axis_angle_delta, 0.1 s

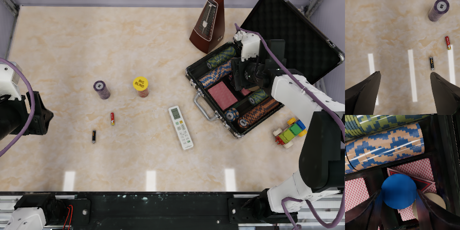R 418 -267 44, 58 22 -79, 33 -95 -2, 47. L 242 302 216, 73 -6 -68, -9 -100 0, 69. Camera 45 -30 779, 31 -1 -95, -1 -100 1

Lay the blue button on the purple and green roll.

right position: 0.1 4.1 7.5; rotation: 0.02 -0.72 0.69 4.8; gripper: 0.3
left position: 0.0 0.0 0.0; gripper: 7.0
